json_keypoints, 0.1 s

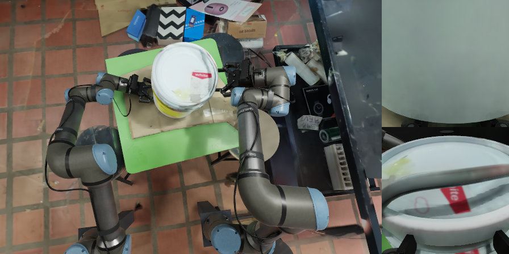R 677 -332 313, 22 88 -43, 97 -24 1, 87. L 741 -65 31, -23 -92 -33, -97 24 1, 61. Camera 296 -139 1227, 20 -7 -98, -11 -99 5
{"right": {"points": [651.2, -437.2, 364.6, 625.3, -319.0, 313.2, 729.4, -344.5, 313.8]}, "left": {"points": [769.1, 45.1, 70.8, 701.8, -54.8, 31.6, 780.8, -74.7, 31.0]}}

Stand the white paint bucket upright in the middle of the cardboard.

{"right": {"points": [647.9, -452.7, 357.8, 621.8, -334.5, 306.7, 725.7, -360.0, 306.7]}, "left": {"points": [769.6, 46.1, 81.6, 703.1, -51.1, 34.5, 782.4, -70.9, 34.5]}}
